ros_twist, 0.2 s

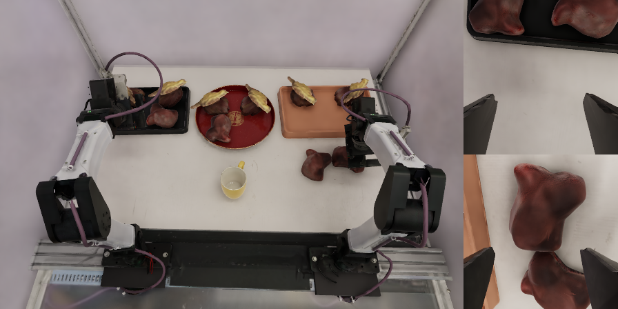R 326 -363 98, 25 -42 -87, -97 -3 -26, 86. L 376 361 168, 68 11 -73, 15 -99 0, 85. Camera -179 12 939, 50 2 -87, 3 -100 -1

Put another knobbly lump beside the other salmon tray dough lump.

right_twist: {linear: {x: 0.003, y: 0.000, z: -0.007}, angular: {x: 0.00, y: 0.00, z: 0.00}}
right_gripper: {position: 0.087}
left_twist: {linear: {x: 0.000, y: 0.000, z: 0.000}, angular: {x: 0.00, y: 0.00, z: 0.00}}
left_gripper: {position: 0.087}
